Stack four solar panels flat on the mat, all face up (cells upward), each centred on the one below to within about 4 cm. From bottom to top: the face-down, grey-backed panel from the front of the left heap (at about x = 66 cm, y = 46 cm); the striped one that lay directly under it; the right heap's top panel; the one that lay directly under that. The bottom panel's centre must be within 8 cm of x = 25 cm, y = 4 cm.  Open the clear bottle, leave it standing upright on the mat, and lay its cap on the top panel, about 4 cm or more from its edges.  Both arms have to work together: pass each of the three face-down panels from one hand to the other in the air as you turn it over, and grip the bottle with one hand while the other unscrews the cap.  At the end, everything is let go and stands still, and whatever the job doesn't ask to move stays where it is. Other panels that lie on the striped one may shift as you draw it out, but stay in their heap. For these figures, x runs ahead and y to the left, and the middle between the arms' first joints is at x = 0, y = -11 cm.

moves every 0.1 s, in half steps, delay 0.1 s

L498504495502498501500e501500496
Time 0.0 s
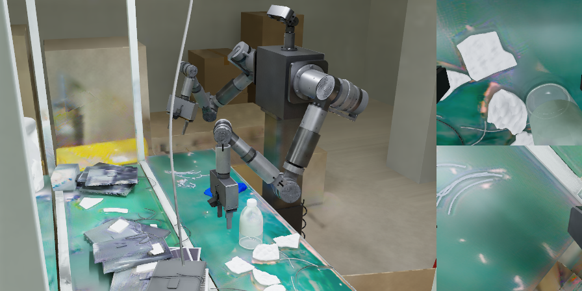C520 R448689807472596491417481552080e491679854 L504702601502600499466502594080e560679614

L494510475507492505500e507498486
L488520451514486507500e516496474
L483526428521480514500e522494463
L482526409525472519500e530492458
L480520389527464525500e534488451
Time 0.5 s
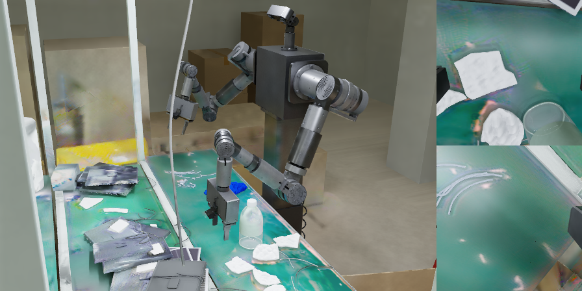C520 R448689807473596491417481552080e490679854 L500708592493599512456486589080e564678609

L476508377527460533500e534486451
L480494366527456537500e536486451
L486480359526456541500e535484455
L494468362519458541500e530486462
L500464375515460535500e526486469
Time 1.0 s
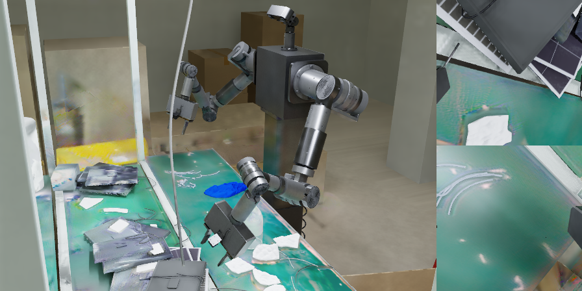C520 R448689807472596491417481552080e490679854 L493707560453584527440447560080e572675597

L506468400511470527500e519488477
L505478438505482517500e510492484
L506490472500492506500e504496495
L503496492
L503498497
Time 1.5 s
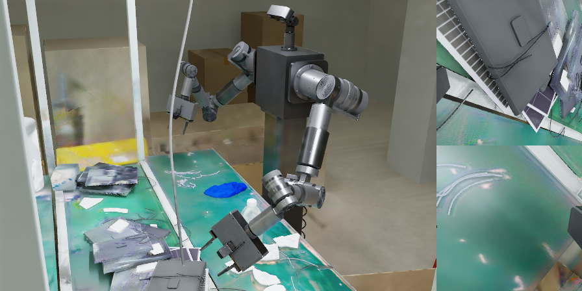C520 R448689807472596491417481552080e490679854 L492702543434572522441433544080e576673593

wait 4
L492510506508498507500e499504508
L474536520526490528500e501522532
L465562528544478550500e504540561
L473580522552464557500e507548577
L488580511548456549500e507544577
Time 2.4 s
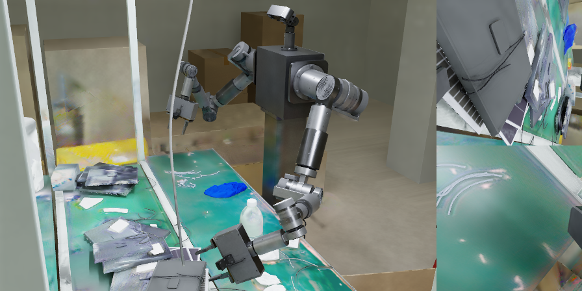C520 R448689807472596491417481552080e490679854 L487709545415546525459411521080e577678600

L503560503534466531500e504528554
L507530505514488509500e503510522
L501508503
hold
hold
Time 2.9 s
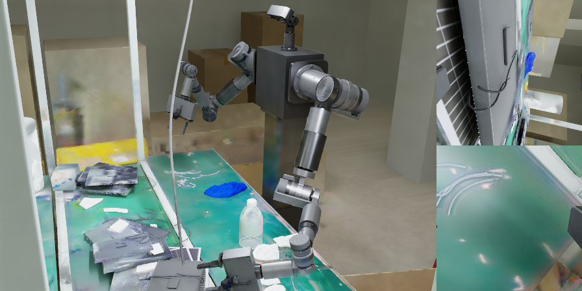C520 R448689807472596491417481552080e490679854 L486719546404525516474403497080e577683610

hold
L490500499501498503500
L479500499
L476500502
L475500504
L475500506
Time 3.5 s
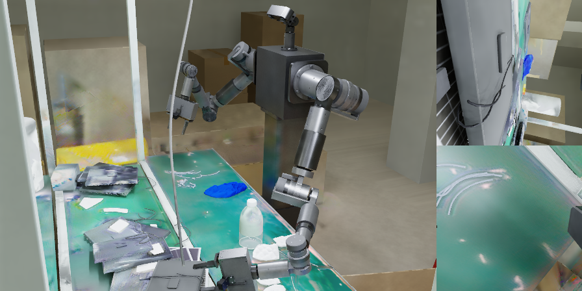C520 R448689807472596491417481552080e490679854 L482719546404524515476403497080e576683610

L475500506
L473500505
L473500505
L484498503
L496498501500500500460
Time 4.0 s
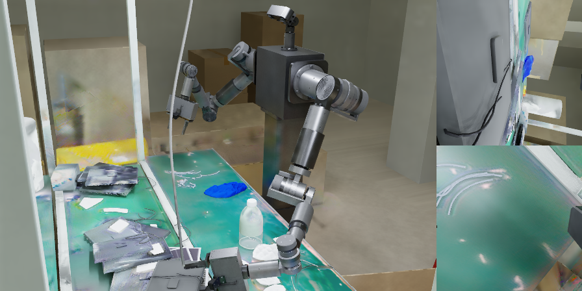C520 R448689807472596491417481552080e490679854 L476719547404524515475403497080e573681609

L500500500500500500460
L499500502500500500460
L500500500500500500460
L500500500500500500470
L500500500500500500489
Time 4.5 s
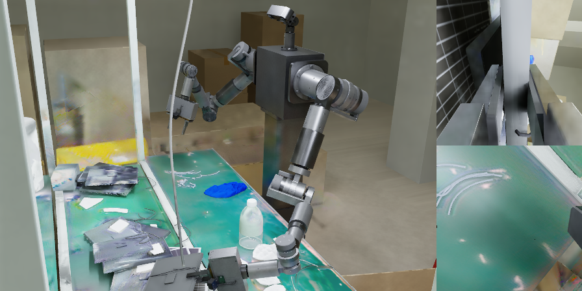C520 R448689807472596491417481552080e490679854 L476719547404524515475403497011e572681610

L500500500500500500490
L500500500500500500490
hold
L502488501501500504490
L504476499502500511490
L505472498502500513490
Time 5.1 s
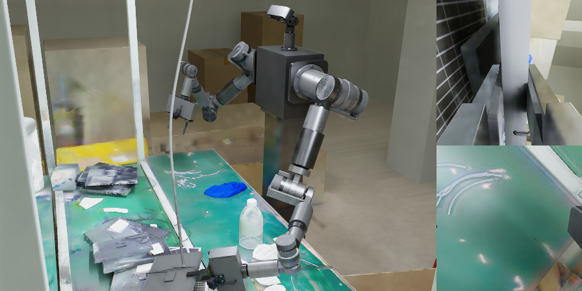C520 R448689807472596491417481552080e490679854 L476718547404521515478403496011e572681610

L505474498502500511490
L505474498502500511490
L505472498502500511490
L505472498502500511490
L505474498502500513490
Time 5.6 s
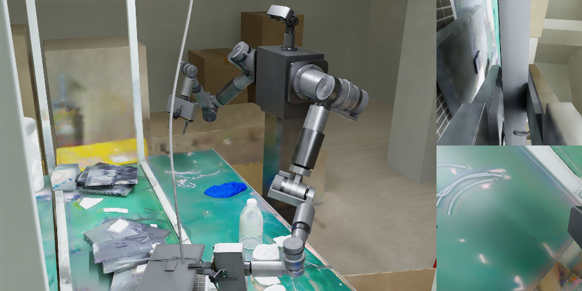C520 R448689807472596491417481552080e490679854 L477711547402511516488401494011e573681609

L503486499502500507490
hold
hold
hold
L499498504e501502503
L494494517504504499490e504504506
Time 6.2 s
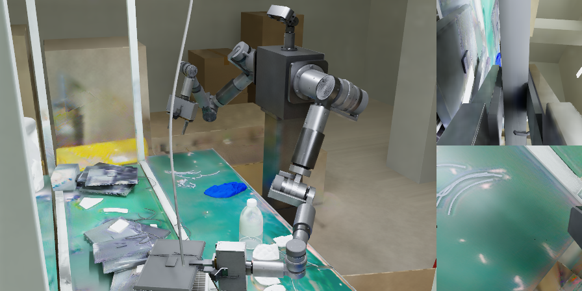C520 R448689807472596491417481552080e490679854 L478708547401506516493400493011e573681609

L490492535509510499490e508508507
L483488553514514496490e511510510
L478482575520518497490e516514514
L474480597523524495490e519516517
L475478618526528492490e521518518
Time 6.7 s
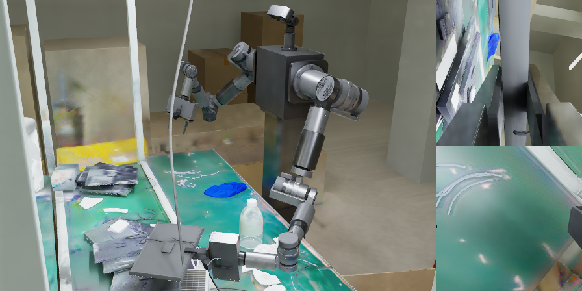C520 R448689807472596491417481552080e490679854 L473703560404504528490402480011e575683611

L476476640531532492490e524520521
L482474659536536489490e524520523
L490470679536542487490e524518523
L500464691539544486490e525518526
L514462700540546482490e524518528
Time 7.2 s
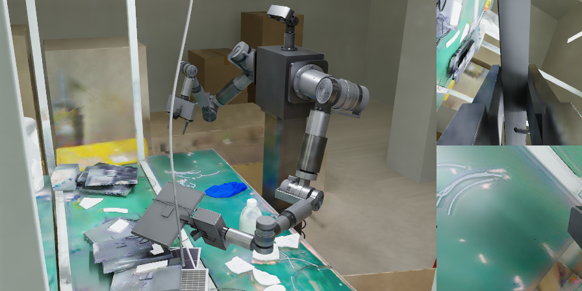C520 R448689807472596491417481552080e490679854 L468694601419498558470415456011e581688616

L528458703540548482490e524518528
L543452696538548482490e524516528
L556450683537548479490e522516529
L561448668535546480490e520514526
L564452644530540481490e519512524
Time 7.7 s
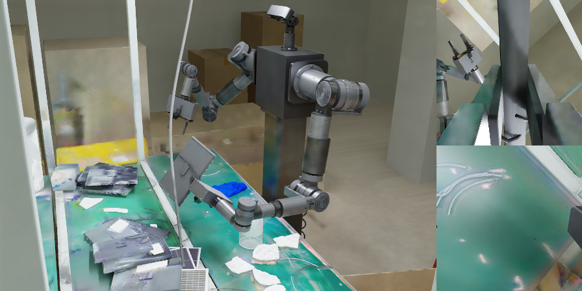C520 R448689807472596491417481552080e490679854 L478681651449483584435443449011e587692623

L565454623525536483490e517510523
L558462595519530488490e512508519
L542470566514522490490e508506513
L525482538508514494490e504502508
L510496514503506499490e501502503
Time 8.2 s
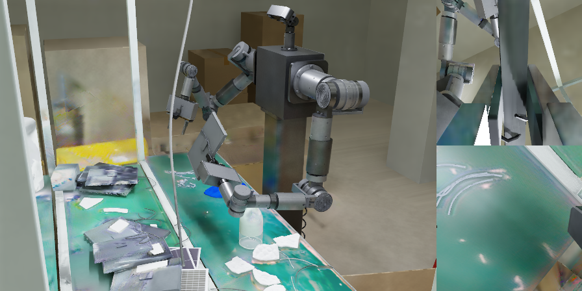C520 R448689807472596491417481552080e490679854 L491670677470471591417461461011e590694628

hold
hold
hold
hold
R498500493500496500500e500500500
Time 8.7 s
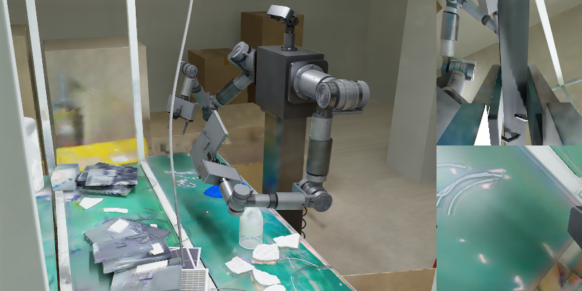C520 R448689807472596491417481552080e490679854 L492670678472471591416462462011e590694628

R496500471495484502500e498500499
R495500441492470506500e496498499
R499500415487458506500e493498495
R505494389483448507500e489496494
R518490371478442507500e487494493
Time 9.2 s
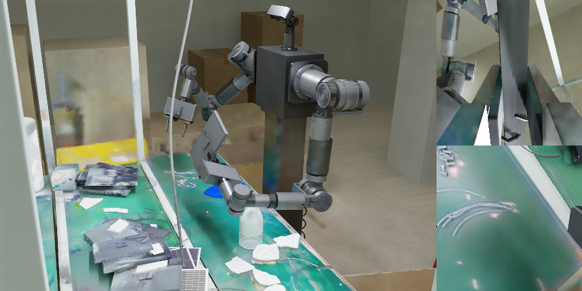C520 R448688791473593475407481530080e489679854 L492670678472471591416462462011e590694628

R533486359472438507500e487494495
R551478350468434506500e487494495
R564468355464438504500e485492495
R572458362459444502500e487492495
R577448372458448500500e486492497
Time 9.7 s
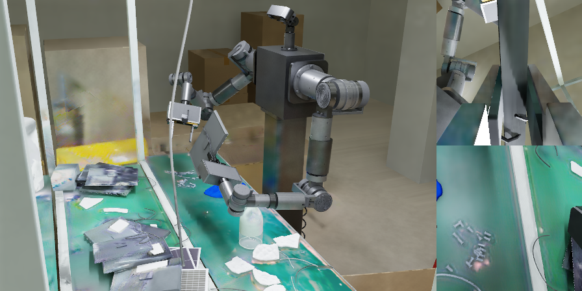C520 R460681752493577437405475479080e486677853 L492670678472471591416462462011e590694628

R574442388456456497500e485492495
R563438406459466496500e486492497
R551440423462474495500e486490497
R537440437464480494500e488492498
R524450451471488492500e488492498
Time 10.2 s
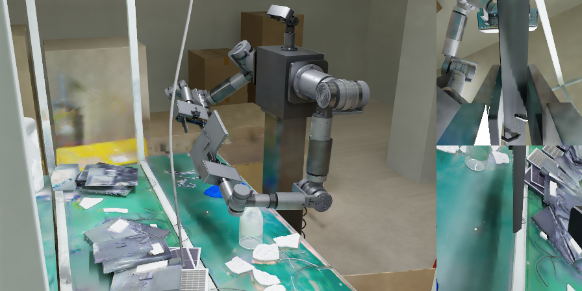C520 R477664725521546414416464460080e482675852 L492670678472471591416462462011e590694628

R513458462477494494500e490494499
R505470474484496497500e492494497
R503486486492498497500e494496498
R500496494e498498499
hold
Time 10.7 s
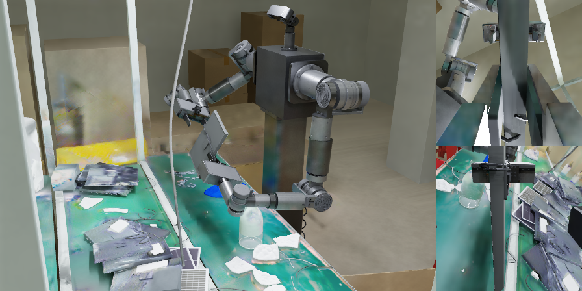C520 R480655717527530409416461462080e480674851 L492670678472471591416462462011e590694628

hold
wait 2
R509510474e501506479
R531528426e504518442
R540530417e506520434
R528512457e505510463
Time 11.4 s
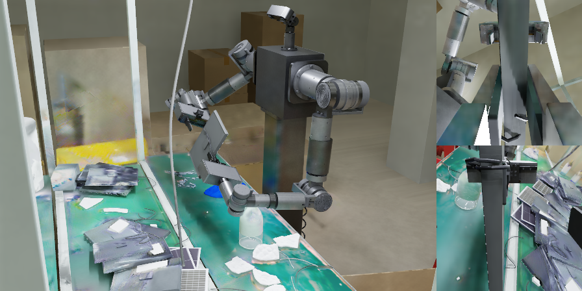C520 R482658710526530408416460463080e480675846 L492670678472471591416462462011e590694628

R510500491
hold
hold
hold
R500500500500500500460
R500500500500500500460
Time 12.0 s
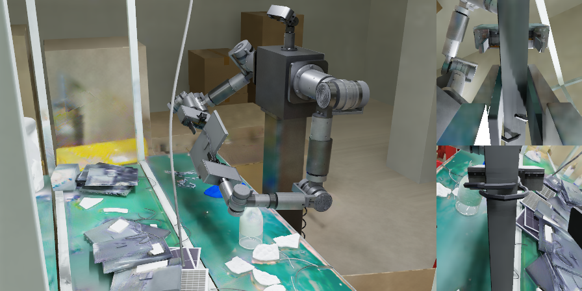C520 R486660704528530409416460462070e481677841 L492670678472471591416462462011e590694628

R500500500500500500460
R500500500500500500460
R500500500500500500471
R500502500500500500490
R500500500500500500490
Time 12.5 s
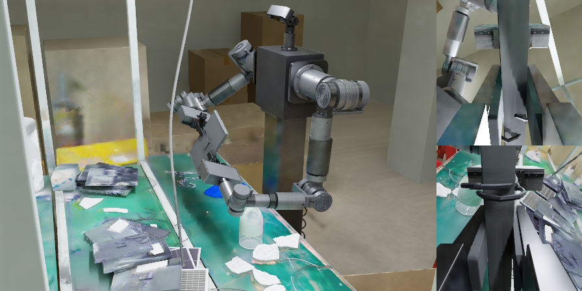C520 R486660704528530409416461462011e481677841 L492670678472471591416462462011e590694628

R500500500500500500490
L500498500500500500540
L500498500500500500540
L500500500500500500540
L500500500500500500532
L500500500500500500519
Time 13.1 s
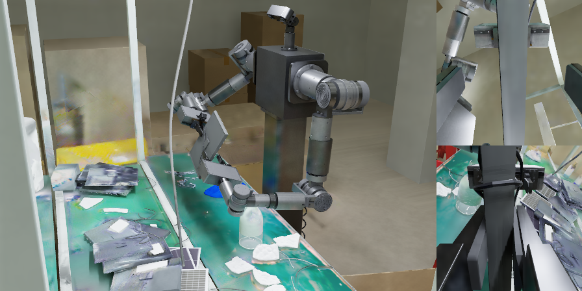C520 R486660704528530409416461462011e481677841 L492670678472471591416462462068e590694628

hold
hold
hold
hold
hold
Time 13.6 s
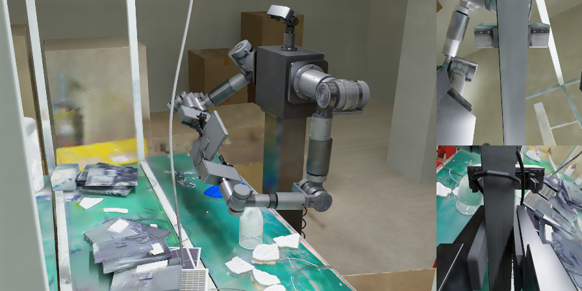C520 R486660704528530409416461462011e481677841 L492670678472471591416462462080e590694628

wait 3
L497504497497498501500e502500501
L488512485490494505500e497498497
L478524471480488510500e491496495
L468534453471482515500e486494491
L458542432464480519500e481492489
L450548412455476520500e476490485
L447548392450472521500e474488484
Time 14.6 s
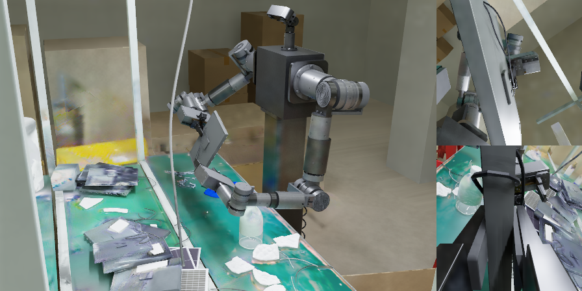C520 R486660704528530409416461462011e481677841 L484679666461490592428442463080e587693626

L449548369444472520500e472488484
L450546348440470519500e466484482
L458542332439470517500e466484484
L471538318440470513500e466482484
L485530310442470509500e466482484
